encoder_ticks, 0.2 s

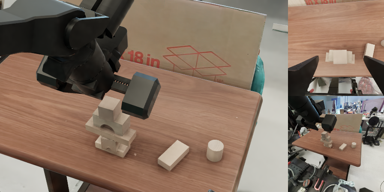R joints -7 112 90 -39 -8 -7, 484 -39 138, 50 7 -86, 4 -100 -6, 86. Camera 24 -326 615, 68 32 -66, 43 -90 0
1964,3321,3071,1608,1958,1969,86

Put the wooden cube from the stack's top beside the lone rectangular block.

1965,3321,3072,1610,1957,1968,85
